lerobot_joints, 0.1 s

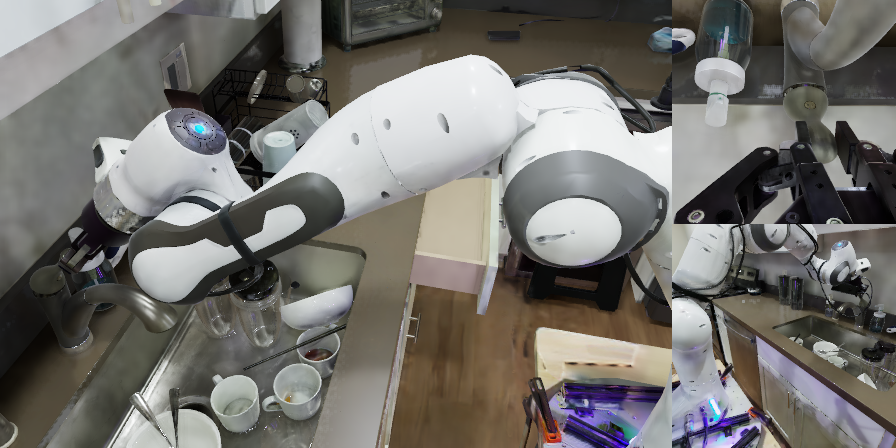R joints 0 35 -2 -88 8 168 -7, 865 -26 218, 70 0 -72, 0 100 0, 25. Camera 355 447 764, 18 -75 -64, -97 -24 0
{"j1.pos": -0.2, "j2.pos": 34.7, "j3.pos": -1.6, "j4.pos": -88.2, "j5.pos": 7.9, "j6.pos": 167.7, "j7.pos": -7.3, "grip.pos": 28}

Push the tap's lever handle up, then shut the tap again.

{"j1.pos": 0.3, "j2.pos": 38.5, "j3.pos": -2.4, "j4.pos": -80.8, "j5.pos": 7.4, "j6.pos": 164.7, "j7.pos": -6.6, "grip.pos": 0}
